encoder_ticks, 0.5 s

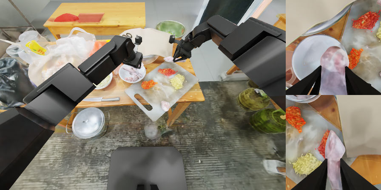R joints -68 15 57 -23 -22 72 28, 715 -159 105, 9 43 -90, 98 -18 1, 23. L joints 47 -17 -51 77 49 12 -76, 650 62 118, 26 -26 -93, -50 -86 10, 42. Torso joints 60. Base. Camera 219 26 546, 50 0 -87, 0 -100 0
1279,2221,2691,1788,1801,2870,2363,23,2579,1854,1467,2921,2603,2182,1180,42,60,0,0,2048

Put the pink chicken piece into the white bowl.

1279,2221,2691,1788,1801,2870,2363,14,2576,1854,1391,2989,2592,2153,1236,32,60,0,0,2048
